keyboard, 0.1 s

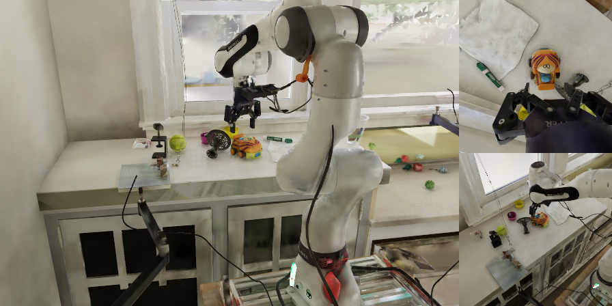R 48 438 1370, -1 100 4, -80 1 -59, 88. Camera 523, 0 36 93, 100 0 0

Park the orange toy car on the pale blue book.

> d1 f1 x1
